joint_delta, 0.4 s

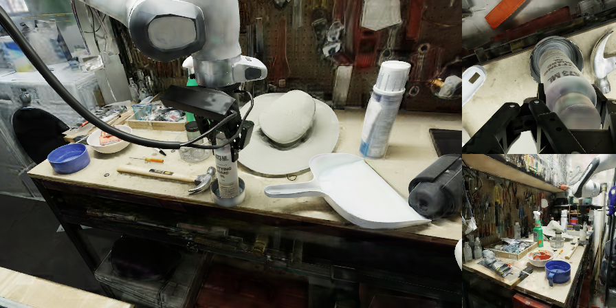R joints -15 15 -36 -112 12 126 -38, 402 -450 127, 1 0 -100, 33 95 0, 48. Camera -53 -614 453, 79 26 -56, 27 -96 -6

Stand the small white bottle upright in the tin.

R501502499503496496503540
